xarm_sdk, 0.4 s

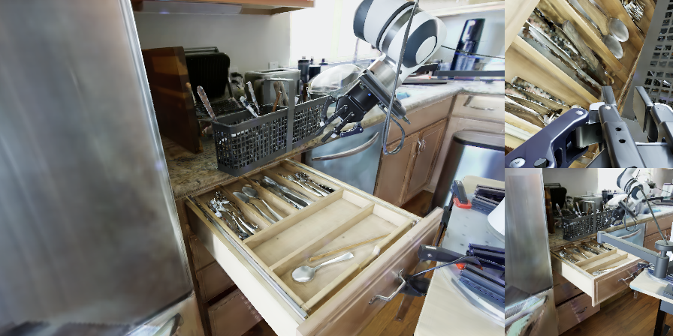R 447 49 88, 52 46 -72, 68 29 68, 21. Camera 151 669 319, 60 -66 -44, -75 -66 -4
arm.set_servo_cartesian([447.4, 49.3, 88.1, 136.6, -9.5, 121.8])
arm.set_gripper_position(209)

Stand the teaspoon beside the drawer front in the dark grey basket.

arm.set_servo_cartesian([360.5, 117.6, 44.2, 155.7, -24.7, 99.4])
arm.set_gripper_position(217)
